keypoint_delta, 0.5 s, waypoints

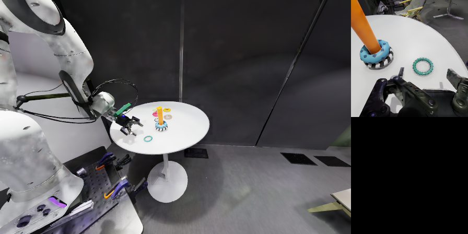R -251 431 578, 82 55 -13, -24 12 -96, 84. Camera 498, 0 49 87, 100 1 0

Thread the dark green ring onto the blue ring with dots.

R493503486496499516525476510
